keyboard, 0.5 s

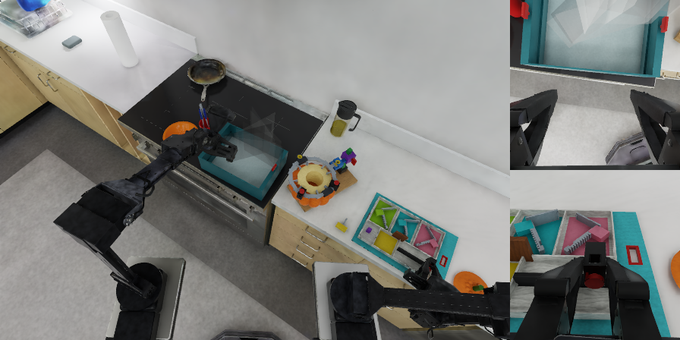R 638 1013 210, 56 26 79, 81 0 -58, 22. L -108 778 536, 21 88 43, 90 -1 -43, 78. Camera 1082, 1 86 51, 100 -1 0

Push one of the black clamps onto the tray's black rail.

R> a2 f13 s1 x22
